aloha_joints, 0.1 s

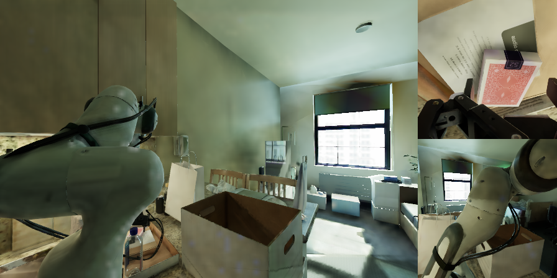R joints 49 48 9 -116 35 188 -28, 386 519 62, 19 33 -93, -75 66 8, 85. Camera -105 -336 541, 80 59 1, 59 -80 -1
[0.863, 0.831, 0.156, -2.019, 0.604, 3.286, -0.485, 0.96]

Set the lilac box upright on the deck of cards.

[0.686, 0.678, 0.280, -2.164, 0.593, 3.252, -0.515, 0.95]
